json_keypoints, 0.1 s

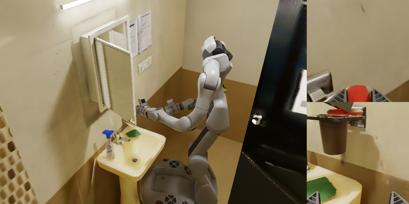R 397 -240 96, 93 25 -25, 26 -96 0, 85. L 523 -177 210, 50 -76 -41, -84 -55 -1, 28. Camera 142 1563 1474, 11 -82 -56, -99 -14 0
{"right": {"points": [284.6, -270.1, 125.8, 383.0, -189.2, 95.7, 410.5, -290.2, 96.1]}, "left": {"points": [463.2, -85.7, 259.1, 503.3, -190.3, 209.8, 543.5, -164.0, 210.1]}}

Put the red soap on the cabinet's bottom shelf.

{"right": {"points": [284.8, -270.1, 125.9, 383.1, -188.5, 95.8, 410.9, -290.8, 96.2]}, "left": {"points": [461.2, -86.3, 265.2, 512.6, -183.2, 215.4, 529.3, -172.2, 215.4]}}
